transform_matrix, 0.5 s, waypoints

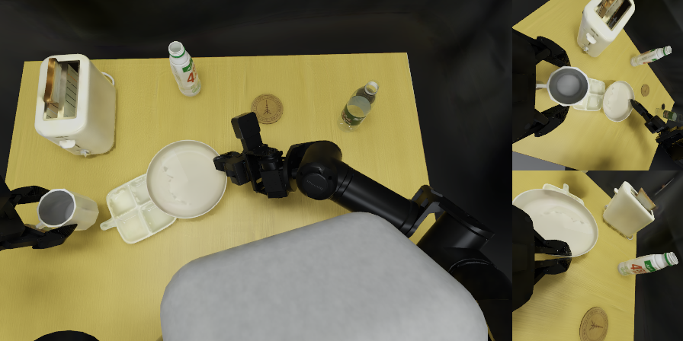R 404 110 68, 39 52 -76, 48 -82 -32, 3. L 263 440 174, 30 -40 -87, -80 -60 0, 80. Camera 150 22 891, 25 -1 -97, -4 -100 0
right matrix: 0.784 0.480 0.393 0.404 0.239 -0.818 0.523 0.110 0.573 -0.317 -0.756 0.068; gripper: 0.003
left matrix: 0.516 -0.803 0.297 0.263 -0.698 -0.596 -0.397 0.440 0.495 -0.003 -0.869 0.174; gripper: 0.080

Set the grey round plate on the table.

right matrix: 0.781 0.481 0.399 0.430 0.260 -0.831 0.492 -0.043 0.568 -0.280 -0.774 0.061; gripper: 0.000
left matrix: 0.517 -0.801 0.301 0.263 -0.697 -0.598 -0.396 0.440 0.498 -0.005 -0.867 0.174; gripper: 0.039
